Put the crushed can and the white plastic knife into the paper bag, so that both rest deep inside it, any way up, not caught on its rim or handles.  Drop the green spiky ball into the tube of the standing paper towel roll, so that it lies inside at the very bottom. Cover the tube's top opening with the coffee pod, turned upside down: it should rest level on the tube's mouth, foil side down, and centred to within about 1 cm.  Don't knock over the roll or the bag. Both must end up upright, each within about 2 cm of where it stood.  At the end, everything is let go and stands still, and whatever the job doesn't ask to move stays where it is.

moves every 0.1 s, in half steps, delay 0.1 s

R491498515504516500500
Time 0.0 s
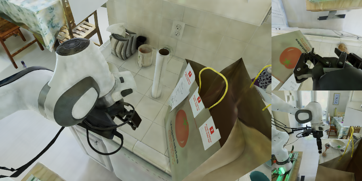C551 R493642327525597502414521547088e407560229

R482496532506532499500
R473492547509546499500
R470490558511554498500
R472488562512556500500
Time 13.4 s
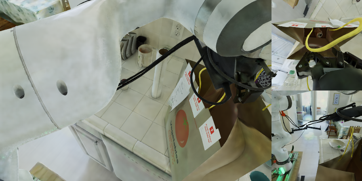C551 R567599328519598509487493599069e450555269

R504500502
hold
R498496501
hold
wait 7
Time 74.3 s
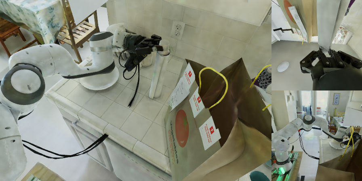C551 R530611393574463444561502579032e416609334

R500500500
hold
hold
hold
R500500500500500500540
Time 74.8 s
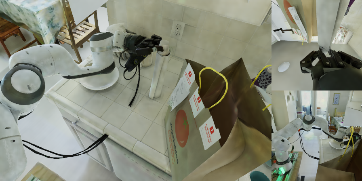C551 R530611393574463444561501580032e416609334

R500500500500500500540
R500500500500500500540
R498498501500500500540
R499496503500500500530
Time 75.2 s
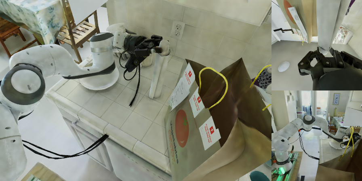C551 R531611393574463444561501579054e416609334

R499496503501500502522
R499494503501500502512
R499496503
R498496504
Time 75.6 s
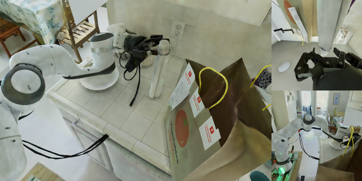C551 R531611393574463444561501579081e416609334

R499498503
hold
hold
hold
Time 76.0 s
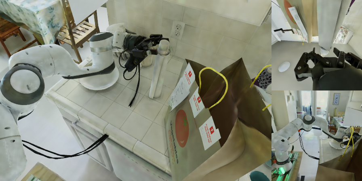C551 R530611393574463444561500579080e415609334

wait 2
R484496517
R465492531
R445488541
R432488542
R442494529
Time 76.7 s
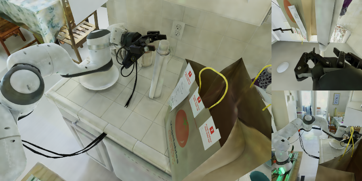C551 R527609397576465445559501581080e415609334

R443496519
R450496507498506497500
R453494503498506497500
R454496502500506496500
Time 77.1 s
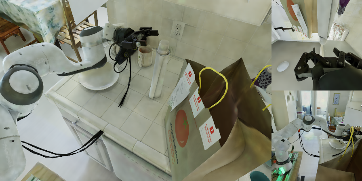C551 R519607401576465445559502581080e414611334

R458496500
R464498499
R468500498
R470500497
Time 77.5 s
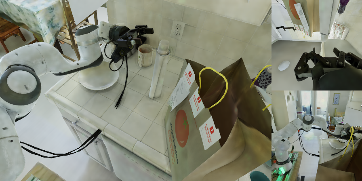C551 R515605402575464445559501581080e412611334

R470500497
R470502497
R476504496
R481504495
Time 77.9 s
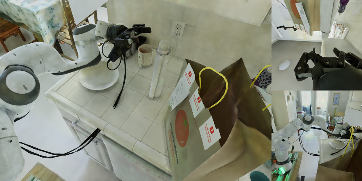C551 R512604403575464445559501581080e411611334

R487506494
R489506493
R489506493
R489506493
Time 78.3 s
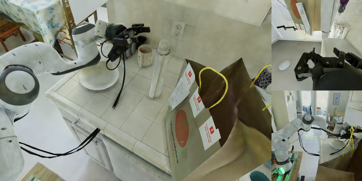C551 R511604403575464445559501580080e411611334

R491506496
R494504499
hold
hold
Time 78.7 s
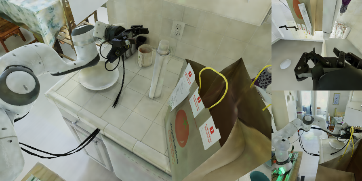C551 R510605402574463444561501579080e411611334

R503498501
R504498502
R503498501
hold
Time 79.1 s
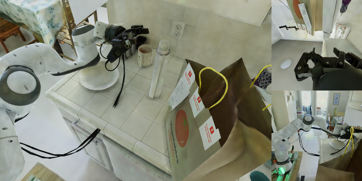C551 R510605402574463443561500579080e411612334

hold
hold
hold
hold
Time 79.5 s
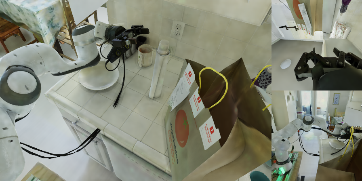C551 R510605402574463443561501579080e411612334

hold
hold
hold
hold
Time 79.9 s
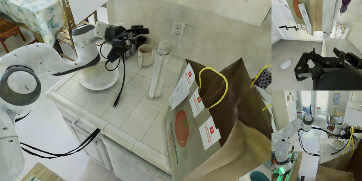C551 R510605402574463443561501579080e411612334

hold
hold
hold
hold
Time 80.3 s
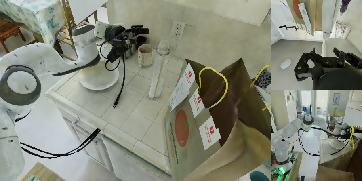C551 R510605402574463443561501579080e411612334

done
